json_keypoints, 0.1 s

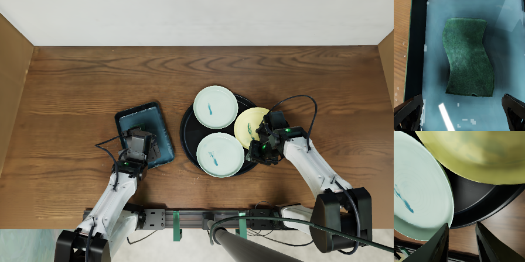R 212 -163 72, -6 30 -95, -18 -94 -29, 30. L 249 249 65, 49 19 -85, 33 -94 -2, 85. Camera 36 35 922, 31 0 -95, 0 -100 0
{"right": {"points": [219.3, -199.5, 186.3, 216.3, -140.0, 79.3, 207.2, -186.6, 65.1]}, "left": {"points": [189.6, 226.2, 166.8, 266.1, 199.5, 63.9, 231.0, 298.4, 65.6]}}

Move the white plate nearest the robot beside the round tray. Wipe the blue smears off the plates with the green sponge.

{"right": {"points": [227.9, -198.9, 191.8, 225.7, -136.8, 86.3, 216.0, -181.9, 71.1]}, "left": {"points": [199.5, 223.2, 178.6, 279.4, 198.2, 78.0, 243.7, 296.2, 79.4]}}
